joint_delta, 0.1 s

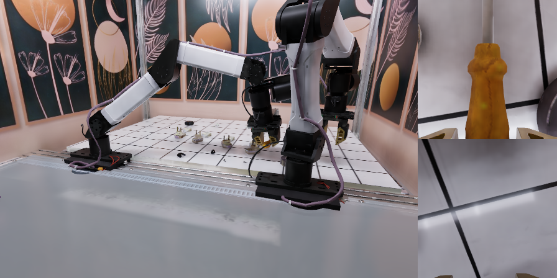R joints -24 75 49 -64 0 -12, 180 -392 88, 0 -1 -100, -23 -97 1, 27. L joints -75 144 131 -62 -17 -69, 182 -211 61, 35 -16 -92, -11 -99 13, 23. Camera -599 -283 295, 91 32 -28, 33 -94 0

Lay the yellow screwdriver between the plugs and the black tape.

R500500500500500500501 L496530471556473470477
